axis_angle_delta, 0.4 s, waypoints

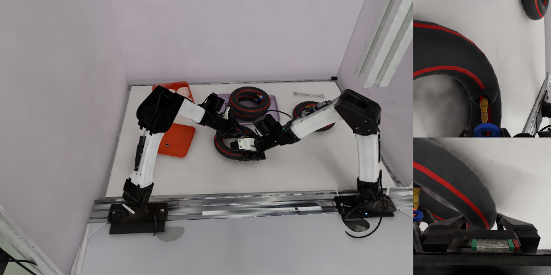R 242 10 30, 23 63 -74, -92 -11 -38, 43. L 322 6 70, 6 -81 -59, -23 -58 78, 19. Camera -560 187 939, 71 -3 -71, -4 -100 0

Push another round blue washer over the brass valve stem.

right position: -0.4 -0.2 -0.5; rotation: -0.28 0.96 0.00 1.6; gripper: 3.2
left position: -0.1 -0.6 -0.7; rotation: 0.18 -0.10 -0.98 2.0; gripper: 1.5
